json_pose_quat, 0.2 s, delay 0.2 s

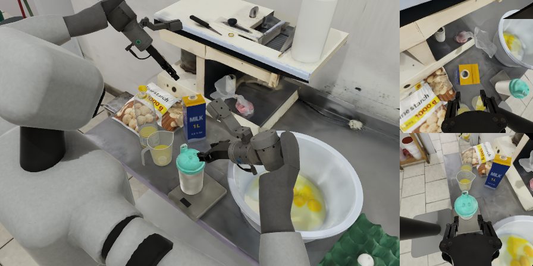R 366 -84 267, 14 75 -65, 98 -18 0, 45. L 557 212 296, 35 -49 -80, -56 -79 24, 46. Camera -102 -432 932, 55 44 -71, 63 -78 0
{"right": {"position": [0.366, -0.084, 0.267], "rotation": [0.269, -0.700, -0.580, -0.320], "gripper": 0.045}, "left": {"position": [0.557, 0.212, 0.296], "rotation": [0.201, 0.914, -0.254, 0.245], "gripper": 0.046}}

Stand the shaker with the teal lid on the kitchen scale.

{"right": {"position": [0.365, -0.082, 0.269], "rotation": [0.270, -0.696, -0.582, -0.322], "gripper": 0.046}}
